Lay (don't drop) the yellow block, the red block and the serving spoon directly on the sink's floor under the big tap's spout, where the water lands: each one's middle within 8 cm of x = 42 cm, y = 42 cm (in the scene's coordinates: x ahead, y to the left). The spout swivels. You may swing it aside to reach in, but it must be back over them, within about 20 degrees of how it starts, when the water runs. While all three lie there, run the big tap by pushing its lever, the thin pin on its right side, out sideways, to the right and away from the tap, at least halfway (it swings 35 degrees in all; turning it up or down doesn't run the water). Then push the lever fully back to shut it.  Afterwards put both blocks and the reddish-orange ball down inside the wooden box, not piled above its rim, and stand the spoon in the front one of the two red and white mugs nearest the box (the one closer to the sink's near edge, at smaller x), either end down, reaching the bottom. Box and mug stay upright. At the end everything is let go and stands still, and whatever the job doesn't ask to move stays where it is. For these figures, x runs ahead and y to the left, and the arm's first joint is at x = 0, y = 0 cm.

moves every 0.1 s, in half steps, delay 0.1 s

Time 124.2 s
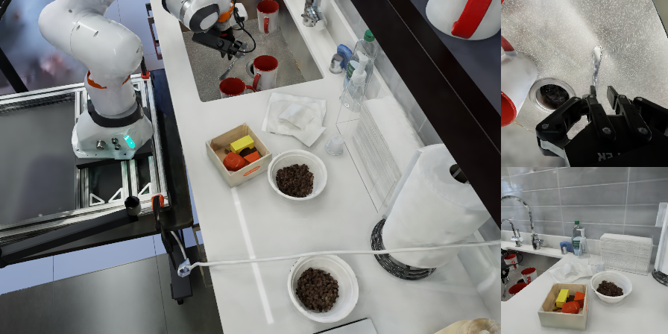C557 R480768544506599514411499546025e448607490

R503540509
R502530506
R501526504
R501524502
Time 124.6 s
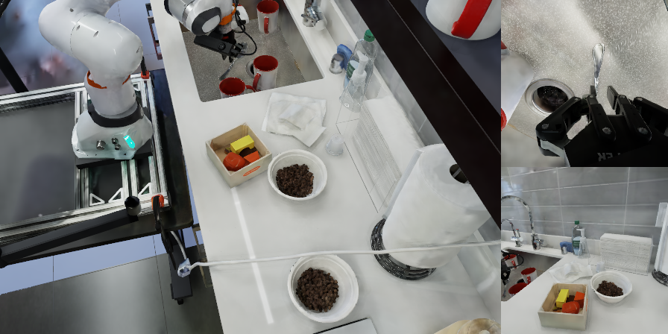C557 R480770545506599514411499546025e449611492

R500526500
R500524500
R500518500
R499510503
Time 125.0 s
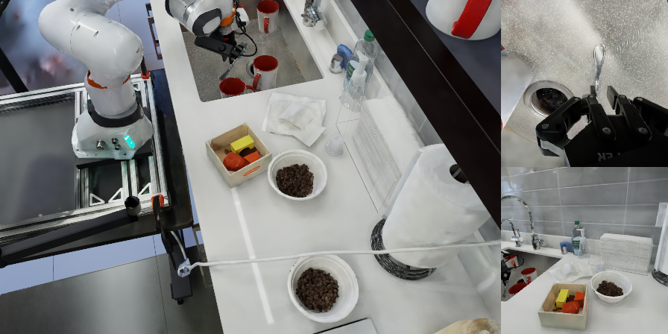C557 R480773545506599513411500545025e449612493

hold
hold
R502494499
R501494497
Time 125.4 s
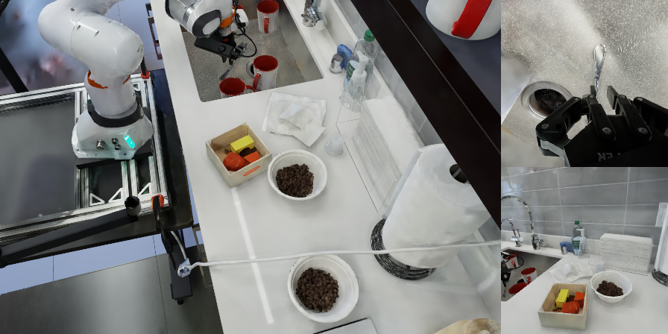C557 R480773546506599513411500546025e448613494

R501496496
R499496496
R499496498
R499496498
R499496498
R499496498
R500512500
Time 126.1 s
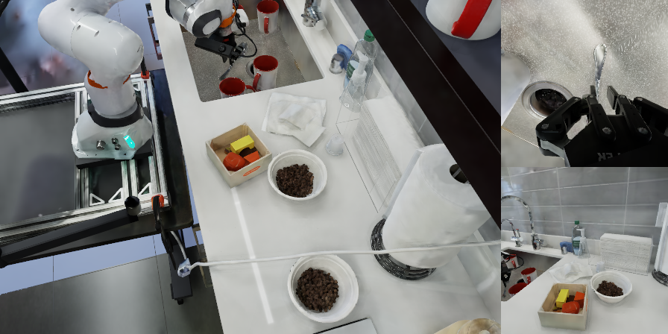C557 R480773545506599512411500546025e449614494

R503528503
R504546507
R507560508
R508558512
R509550514
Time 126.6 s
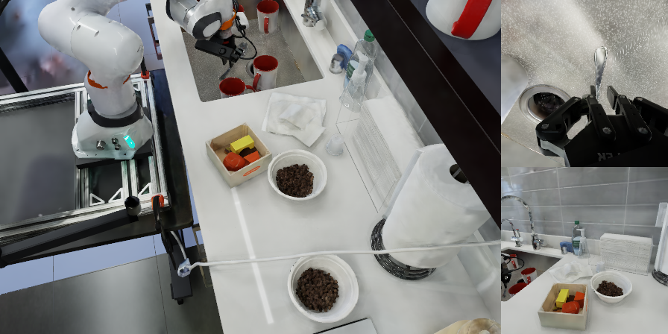C557 R480778545506599511411500545025e449616495

R509538514
R509530514
R508522512
R508518512
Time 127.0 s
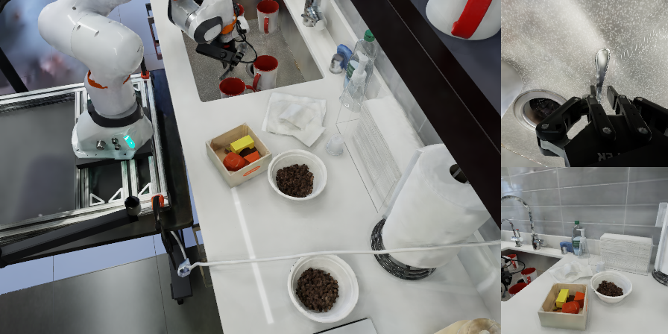C557 R480781545505599511411500545025e450620497

R508516510
R508514510
R508514510
R508514510
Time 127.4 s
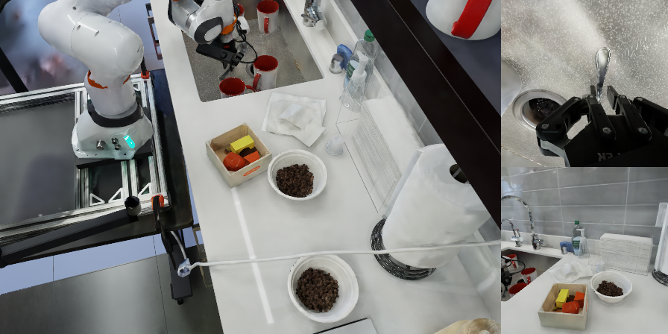C557 R480781546506599511411500545025e450620497

R507512508
R504510505
R501506504
R500500500
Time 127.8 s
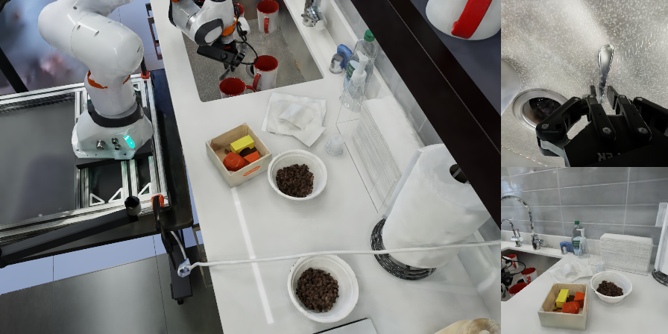C557 R481782546507599512411500546025e451622497

hold
hold
hold
hold
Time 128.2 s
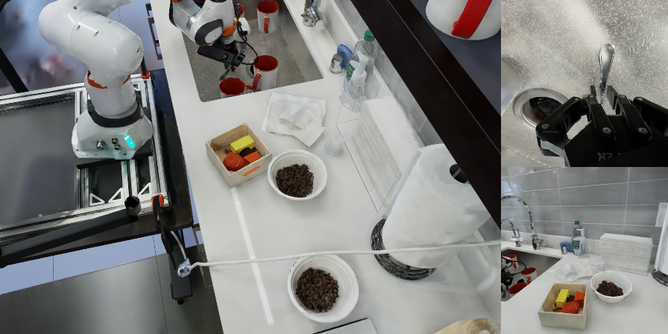C557 R482782546507599513411500546025e451622497

hold
R497500499498500501475
R497500499498500501475
R497500499498500501478
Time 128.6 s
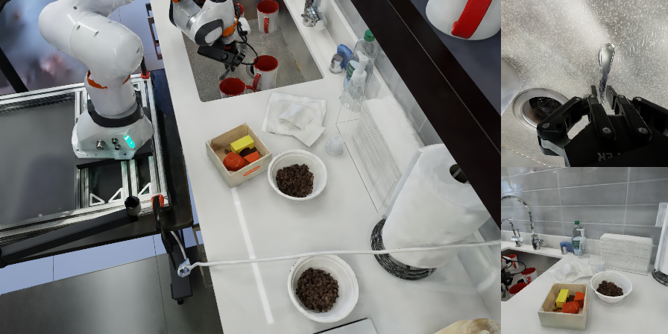C557 R482782547507599513411500546013e451622497

R499500498498500501487
R499500498498500501490
R499500498498500501490
R499500498498500501490
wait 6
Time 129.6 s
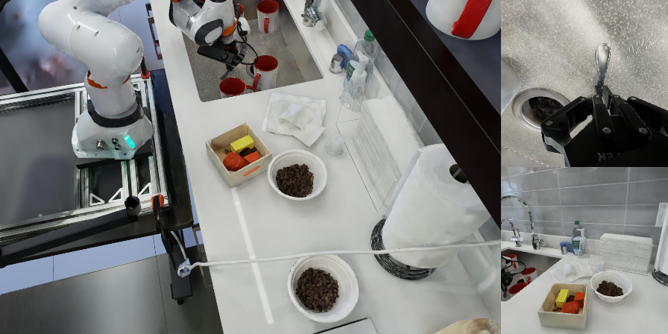C557 R482782547506599513411500545010e451622497

hold
hold
hold
R498480494
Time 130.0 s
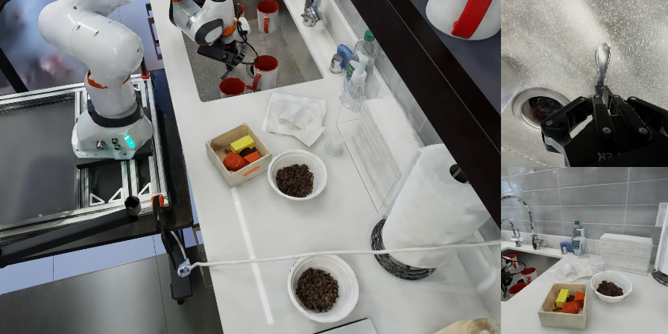C557 R482782547506599512411500545010e450621497

R497460492
R499424479496496499490
R500390468491492497490
R501356447477480495490
R500336430468470492490
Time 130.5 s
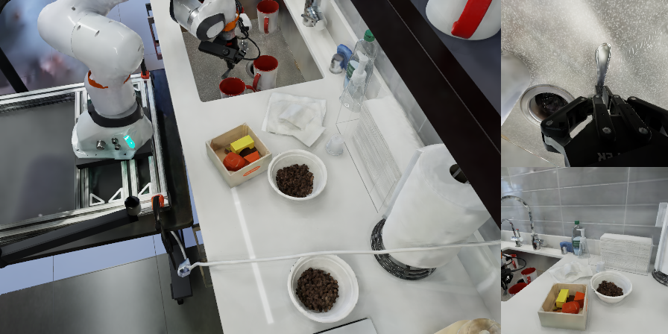C557 R484775543507600506409503541010e445614495

R498326418463462489490
R494326411461462490490
R492338406457462491490
R491350402456462494490
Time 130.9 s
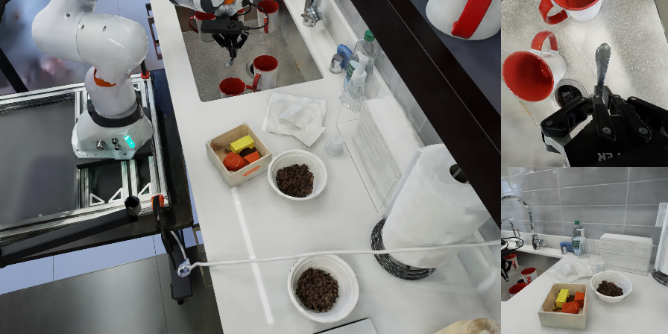C557 R487751532514598485403517518010e430598489

R493366403454462494490e456416411
R493380403452464495490
R496396404448464496490
R496408406446466497490
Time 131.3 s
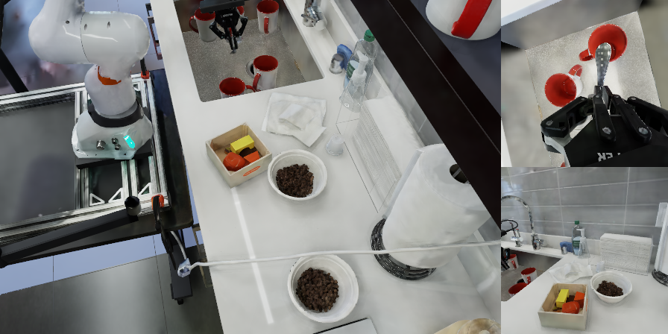C557 R489732517524589461403523493010e422588480

R495424409441466499490
R496438413437466502490
R501452415434466503490
R506462418431466502490
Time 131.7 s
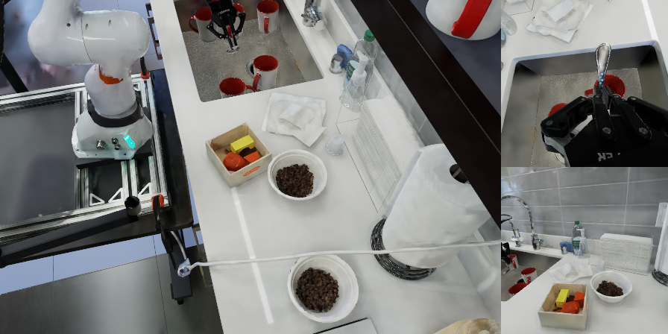C557 R489720501533571438406518471010e419586478

R510472423433468501490
R514480428433470501490e483536550
R510488446446476503490
R506496462460480505490
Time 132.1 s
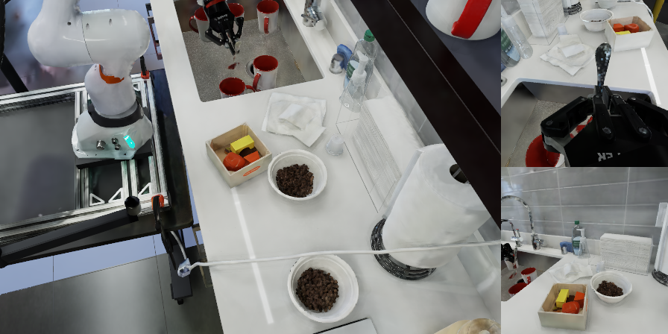C557 R492714488545546423412507454010e416588482

R501504483477488506490
R497508497487492506490
R493508504494494508490
R492508507496496508490
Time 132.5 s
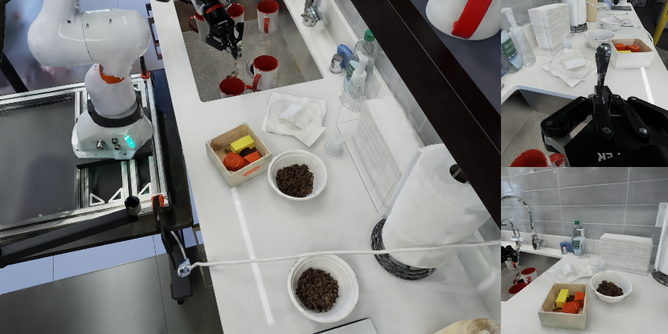C557 R493714485548538421414503450010e415591485

R492510507498496507490
R492510507498498507490
R492510507500498506490
R495508504
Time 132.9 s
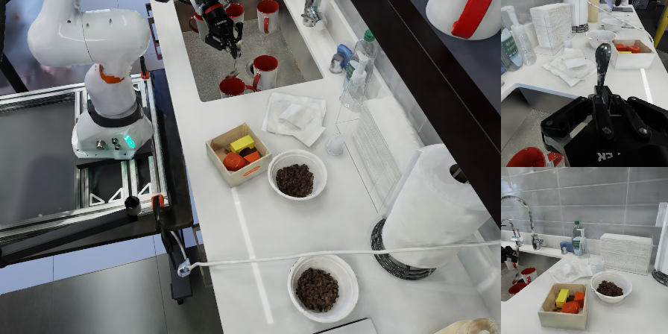C557 R492714486549538421415501448010e415591485

R498506501
R499506498
R501504497
hold
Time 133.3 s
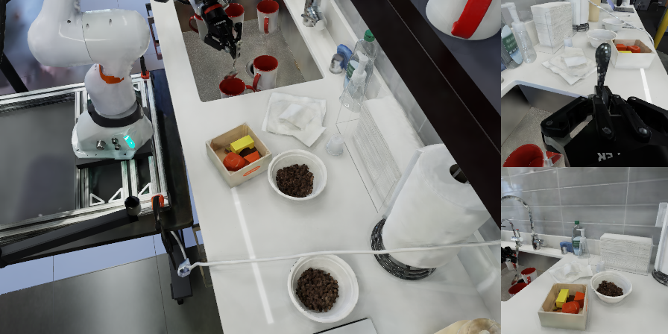C557 R492714486548538421415500448010e415591485

hold
R496504501
R496504501
R496504501
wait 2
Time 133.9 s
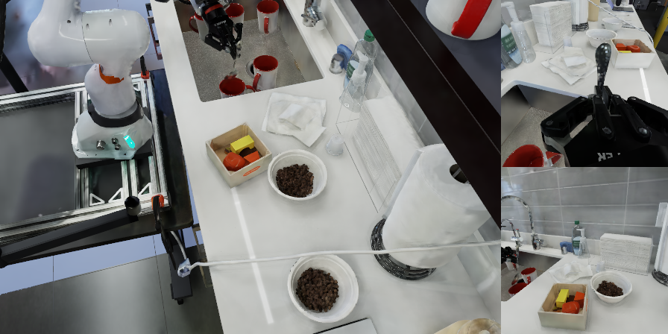C557 R492714486548538421414500448010e416591485

hold
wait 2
R503518501
R505534503
R506554500
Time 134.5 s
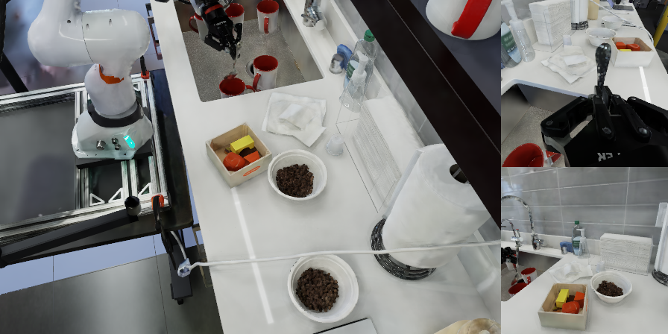C557 R492716487548540421414500448010e416592486

R508568499
R508578499
R509584501
R507588502
